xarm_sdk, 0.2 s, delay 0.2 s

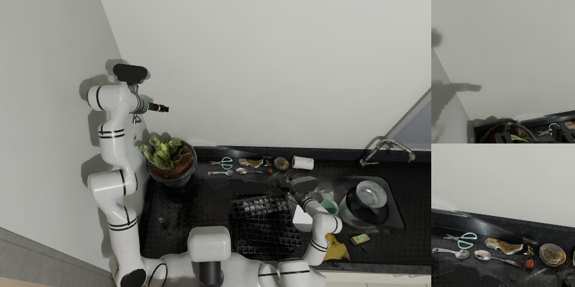R 426 -311 227, 76 23 -61, 28 -96 -2, 57. L 520 220 592, 61 -9 -79, -15 -99 0, 62. Camera -91 -10 1283, 56 2 -83, 3 -100 0
right.set_servo_cartesian([425.8, -311.0, 227.3, -178.5, -52.6, 15.1])
right.set_gripper_position(776)
left.set_servo_cartesian([519.7, 219.9, 592.5, -179.9, -38.2, -8.9])
left.set_gripper_position(850)

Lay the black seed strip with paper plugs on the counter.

right.set_servo_cartesian([381.3, -294.9, 211.0, -179.0, -40.5, 14.9])
right.set_gripper_position(625)
